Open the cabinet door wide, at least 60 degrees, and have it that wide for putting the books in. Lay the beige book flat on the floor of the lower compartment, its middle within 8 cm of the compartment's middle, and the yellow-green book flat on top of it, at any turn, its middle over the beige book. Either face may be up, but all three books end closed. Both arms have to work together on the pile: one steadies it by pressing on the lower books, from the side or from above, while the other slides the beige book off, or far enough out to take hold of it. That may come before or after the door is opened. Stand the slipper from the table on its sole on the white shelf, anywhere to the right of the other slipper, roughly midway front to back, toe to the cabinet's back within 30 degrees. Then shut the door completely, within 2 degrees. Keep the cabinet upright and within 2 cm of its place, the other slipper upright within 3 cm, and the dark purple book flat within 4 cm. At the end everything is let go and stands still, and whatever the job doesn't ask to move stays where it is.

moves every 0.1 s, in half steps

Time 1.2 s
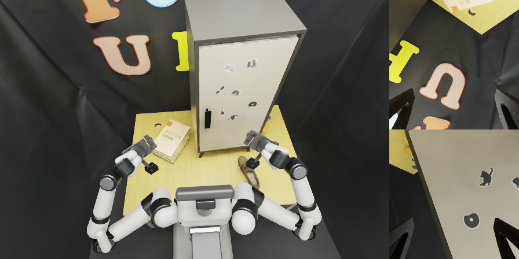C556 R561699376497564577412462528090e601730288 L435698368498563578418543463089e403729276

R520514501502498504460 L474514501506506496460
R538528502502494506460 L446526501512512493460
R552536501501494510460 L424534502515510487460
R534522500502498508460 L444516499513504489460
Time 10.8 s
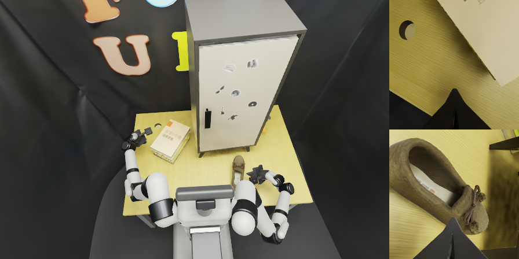C556 R570811379430563532477437574000e580763288 L406804437530586541543526414000e422750331

R458468530508478530500
R456460530506480532500
R456458528504480532500
R457454522500482532500
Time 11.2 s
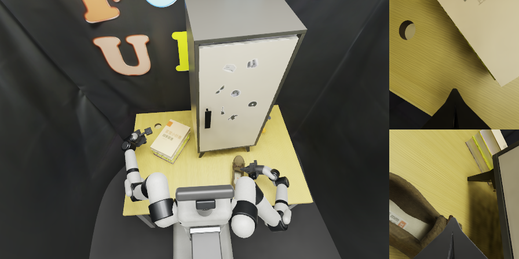C556 R559804383412543523484430570000e586758300 L406804437530586541543526414000e422750331

R459448522498484532500
R459444516496484534500
R459442512492486534500
R462440508490486532500
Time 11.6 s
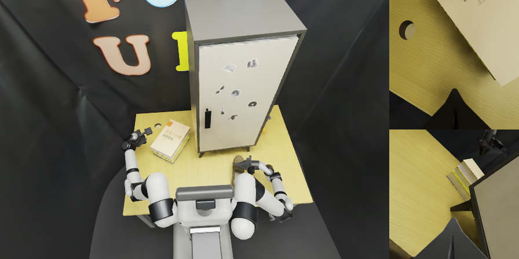C556 R549793386402518512497431573000e591753310 L406804437530586541543526414000e422750331

R464440504490488532500
R468442500488490531500e503488516
R468442498488490531500e502494508
R464444496484490533500
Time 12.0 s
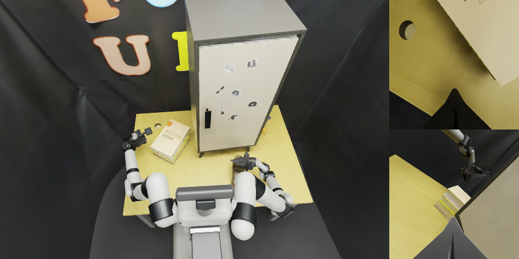C556 R543782387400497507507437578000e592750313 L406804437530586541543526414000e422750331

R466448494484490533500
R474450499484490531500
R474452499482492531500
R484470499489494517500
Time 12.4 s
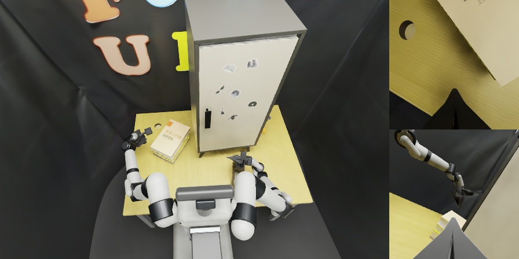C556 R536772387403474504516451585000e592750314 L406804437530586541543526414000e422750331

R494490496498498506500
R504504498
R504504498
hold
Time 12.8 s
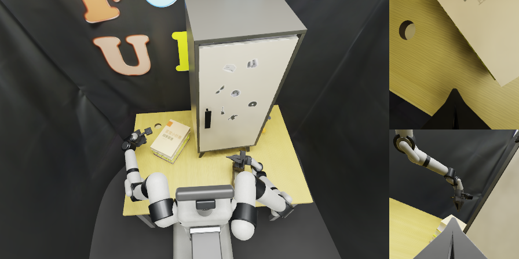C556 R535770387404471503517452586000e592750313 L406804437530586541543526414000e422750331

hold
hold
R490484499491496514500
R480466501483494527500
R472460501478492533500
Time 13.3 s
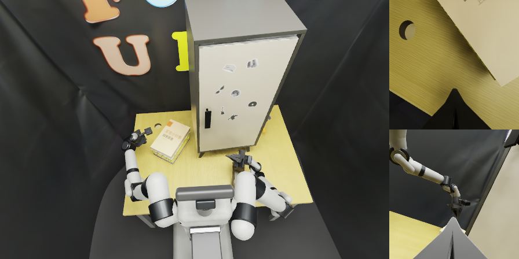C556 R534766387408461504520461590000e591750313 L406804437530586541543526414000e422750331

R474464503478494533500
R476470507476494533500
R475472511476494535500
R475476513476496535500
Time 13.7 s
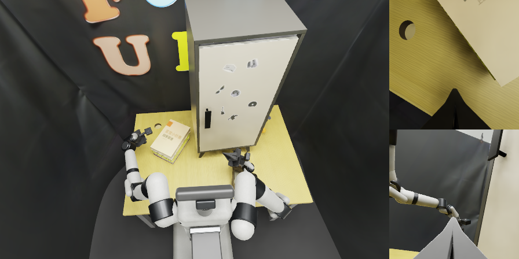C556 R529760389419442507522480595000e589752312 L406804437530586541543526414000e422750331

R475480513476496535500
R475488513476496535500
R475494515474496535500
R473504515474496533500e461536482
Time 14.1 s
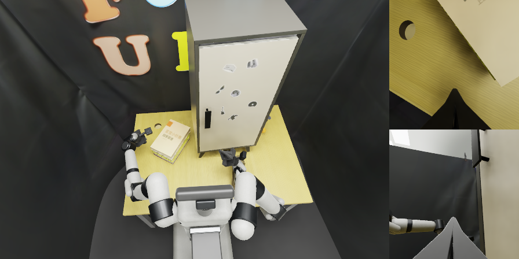C556 R525758391431429515522499598000e585756312 L406804437530586541543526414000e422750331

R473510515474496533500e455538480
R471520517472500533500
R471524520470500530500
R465532518468498528500
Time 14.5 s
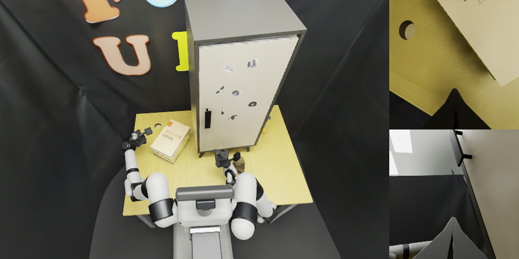C556 R519760394448419527517521596000e577763309 L406804437530586541543526414000e422750331

R465536518466500528500
R459540518465500526500
R455542518465500524500
R455544518463500520500
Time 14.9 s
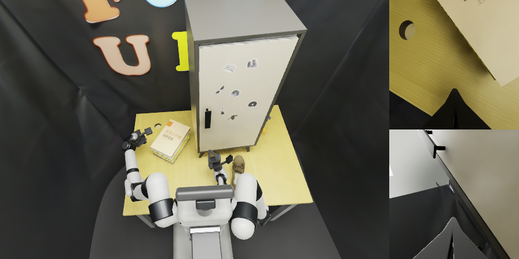C556 R510769398463421548510548587000e568768307 L406804437530586541543526414000e422750331

R453544518461500520500
R449548515461500516500e457518482
R445550515461500514500e457518482
R441550511459498512500
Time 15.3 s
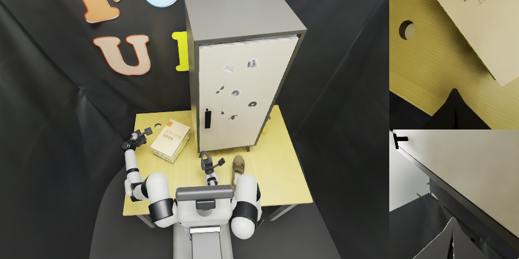C556 R502777401471431566505568573000e562770305 L406804437530586541543526414000e422750331

R439548511459498510500
R441548509460498506500
R441548509460496504500
R464528504476498503500
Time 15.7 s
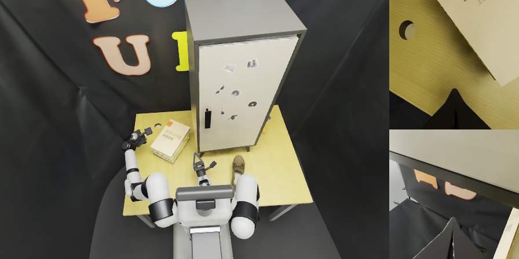C556 R489787403472451583500586551000e556772304 L406804437530586541543526414000e422750331

R464530504476498501500
R452542503466496500500
R460530500474496501500
R462524500476496499500e480504495
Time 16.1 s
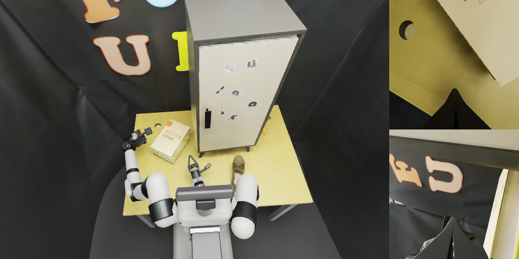C556 R481795402469468590499594533000e553772305 L406804437530586541543526414000e422750331

R454536502468496496500e474504499
R460526500476498499500
R456524494478496499500
R450540491468494494500
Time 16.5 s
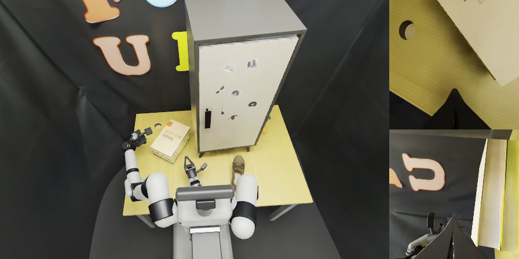C556 R474801402467486594500599514000e549773305 L406804437530586541543526414000e422750331

R460528490478496495500e487500511 Le500500500
R480504501492498498500
R498498506e501496514 Le500498502
R476518497486498495500
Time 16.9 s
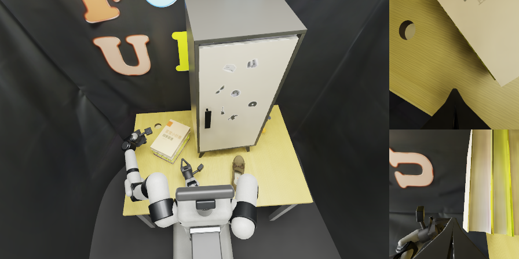C556 R469804401465495593502600506000e548772307 L406804437530586541543526414000e422750331

R478518495486500497500e491496520 Le500500500
R462526490480498497500
R470520498482498495500
R482510501490498497500e489498515 Le500500500
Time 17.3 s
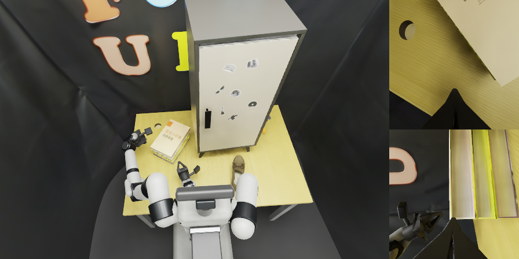C556 R463810399463507593505600495000e545772310 L406804437530586541543526414000e422750331

R470516496486498495500
R480518497488500495500e487496521 Le500500500
R462522492484498495500
R464524496482498493500
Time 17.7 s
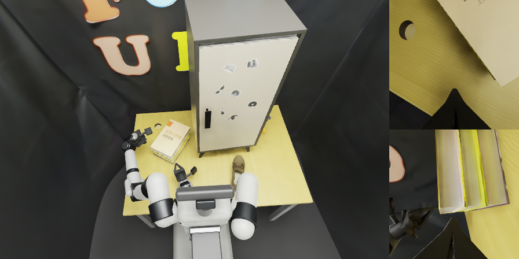C556 R457815397462518591508598484000e542771313 L406804437530586541543526414000e422750331

R474516499486498495500e479496517 Le500500502
R476510501492500498500
R476520503490502495500
R472524501488500495500
